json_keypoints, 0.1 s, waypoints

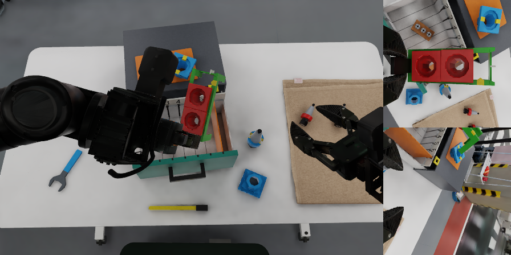R 448 -243 259, 78 35 -52, 49 -86 15, 59. L 402 16 256, 28 -33 -90, -37 -90 22, 26. Camera 174 -3 850, 39 1 -92, 0 -100 -1
{"right": {"points": [354.8, -285.3, 321.1, 429.0, -208.7, 253.4, 467.8, -276.8, 265.2]}, "left": {"points": [368.8, 55.7, 364.0, 393.5, -5.0, 260.9, 410.6, 36.3, 250.8]}}

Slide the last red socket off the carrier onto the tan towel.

{"right": {"points": [360.4, -261.3, 355.7, 421.2, -172.5, 284.8, 475.7, -247.6, 299.9]}, "left": {"points": [371.6, 84.7, 372.0, 400.3, 25.3, 271.3, 410.4, 41.8, 266.4]}}
